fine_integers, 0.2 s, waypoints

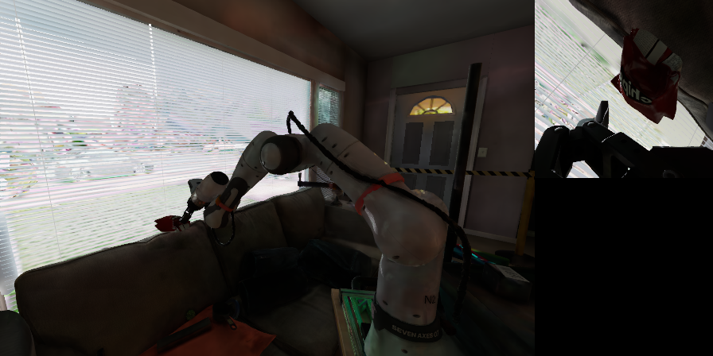R 771 -451 553, 69 -41 -59, 3 84 -55, 88. Camera 231 461 894, 15 -97 -17, -99 -15 -1
77055,-45119,55312,-2427,22845,-6915,8800

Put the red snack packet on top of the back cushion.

77427,-44663,55495,-2478,22740,-6914,8797
